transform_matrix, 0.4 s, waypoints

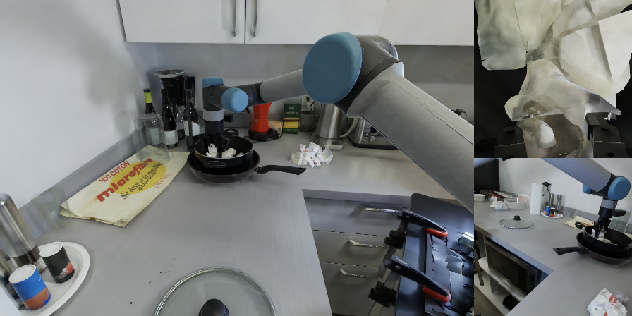R 855 -82 87, 0 0 -100, -98 -19 0, 29. Camera 276 533 504, 54 -71 -45, -79 -61 1
matrix: 0.188 -0.982 0.002 0.855 -0.982 -0.188 0.001 -0.082 0.000 -0.002 -1.000 0.087; gripper: 0.029

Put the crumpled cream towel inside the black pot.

matrix: 0.188 -0.982 0.002 0.855 -0.982 -0.188 -0.001 -0.082 0.001 -0.002 -1.000 0.086; gripper: 0.062
